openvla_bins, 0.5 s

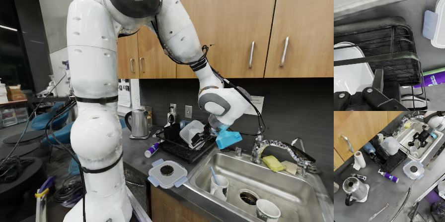R 166 167 697, -31 67 67, -84 14 -53, 83. Camera 638, -1 -97 -24

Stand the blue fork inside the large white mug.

129 125 127 128 129 128 255
